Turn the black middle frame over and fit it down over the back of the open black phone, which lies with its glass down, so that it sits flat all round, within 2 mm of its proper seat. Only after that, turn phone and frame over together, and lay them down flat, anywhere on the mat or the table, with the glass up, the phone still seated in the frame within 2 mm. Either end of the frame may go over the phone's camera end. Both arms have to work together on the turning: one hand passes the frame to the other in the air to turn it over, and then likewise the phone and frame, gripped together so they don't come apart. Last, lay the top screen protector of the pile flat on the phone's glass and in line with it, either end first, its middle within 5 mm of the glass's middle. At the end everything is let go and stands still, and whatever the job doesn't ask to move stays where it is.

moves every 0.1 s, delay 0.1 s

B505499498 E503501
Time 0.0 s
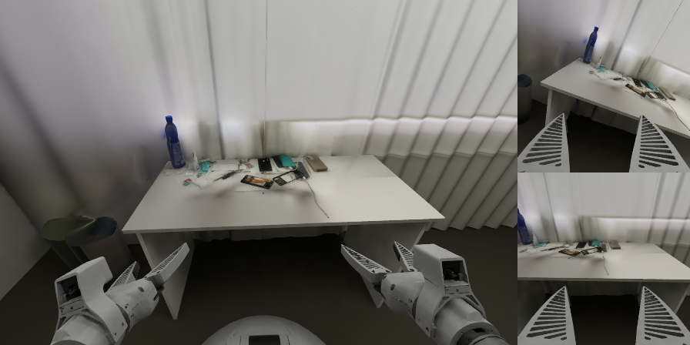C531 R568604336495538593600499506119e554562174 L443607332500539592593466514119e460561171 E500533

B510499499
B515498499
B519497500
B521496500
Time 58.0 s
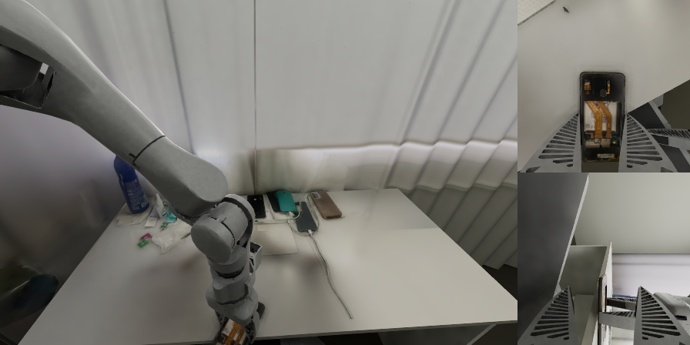C531 R498641287407514533487401505109e603578199 L490644307500600499589500455071e438490316 E500533

L501493505
L502493508
L502496507
L502498504
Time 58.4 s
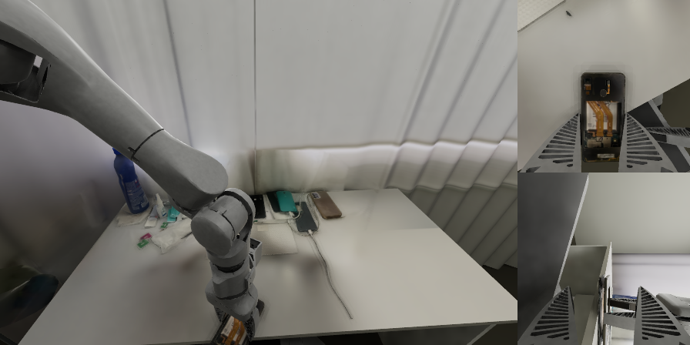C531 R498641287407514533487401505109e603578199 L490642308500600499589500455071e438489315 E500533

L501499502
L501499502
L501499502
hold
hold
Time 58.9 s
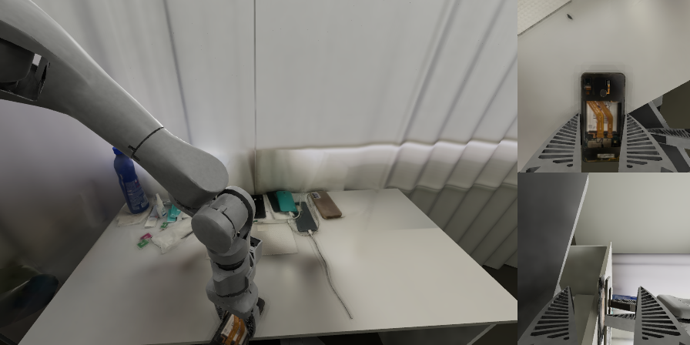C531 R498641287407514533487401505109e603578199 L490641309500600499589500455071e438488315 E500533

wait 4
L500500499
L499500499
L499501499
L499501498
L499501498
L499501498
L499501499
L498501499
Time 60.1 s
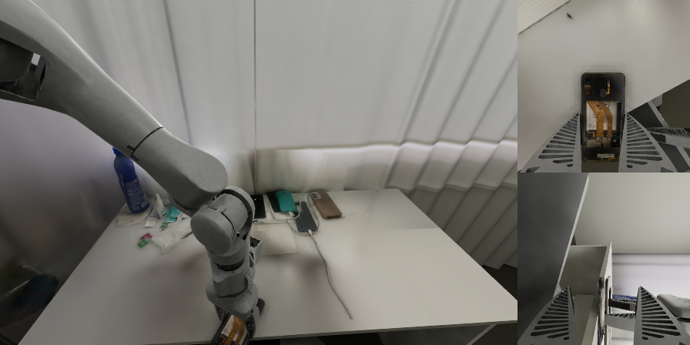C531 R498641287407514533487401505109e603578199 L490641308500600499589499455071e438488315 E500533

L498501499
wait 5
L499501500
L499502500
L500503499
L500504499
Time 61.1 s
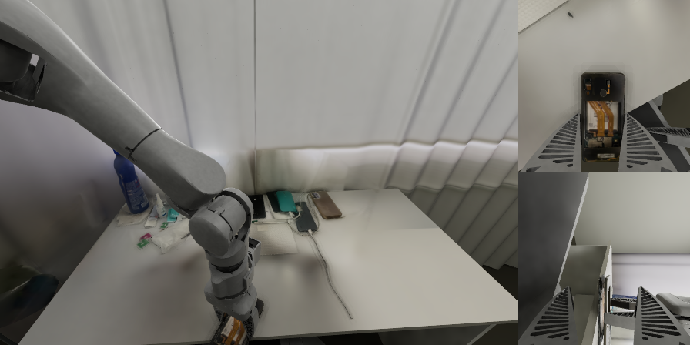C531 R498641287407514533487401505109e603578199 L489642308500600499589500455071e437489315 E500533

L500504499
L500505499
L500505500
L500505500
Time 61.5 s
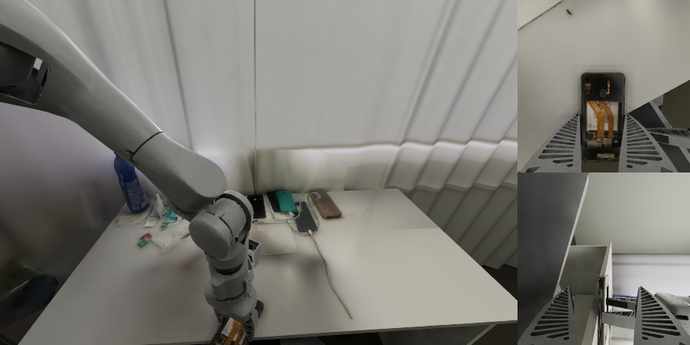C531 R498641287407514533487401505109e603578199 L489643308500600499589500455071e438490316 E500533

L501504500
L501505500
L501503500
L501502500
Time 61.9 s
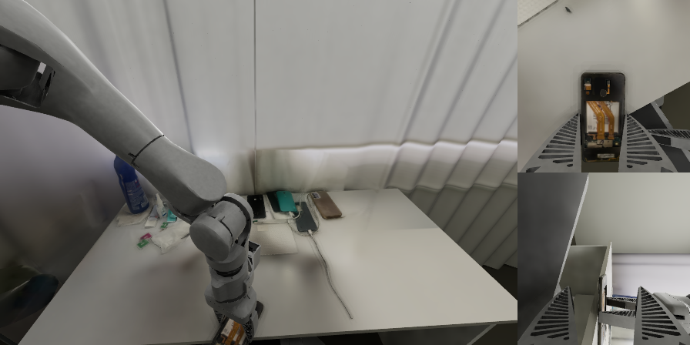C531 R498641287407514533487401505109e603578199 L489644308500600499589500455071e438491316 E500533

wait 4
L500502500
L500502500
L500503500
L500503500
L500503500
L500503500
L500502500
L500502500
L500502500
L500502500
L500502500
L500502500
L500502500
L500502500
L500502500
L500502500
L500502500
L500502500500500500522
L500502500500500500522
L500502499500500500514
